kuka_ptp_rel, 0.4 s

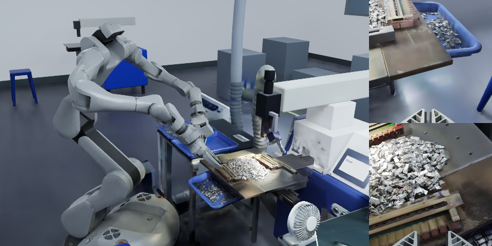R joints 9 -71 -75 -110 96 -35 -16, 611 -181 80, 56 36 -75, 39 -91 -14, 24. L joints 64 63 10 -113 -33 15 -39, 451 124 33, 37 -74 -57, -90 -44 -2, 3. Camera 955 -1619 811, -31 89 -34, 94 33 0

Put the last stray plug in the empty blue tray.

R: GRIP(24.8)
L: PTP_REL {A1 14.38, A2 1.17, A3 -9.94, A4 -0.64, A5 -2.40, A6 -4.02, A7 5.33}
L: GRIP(0.0)
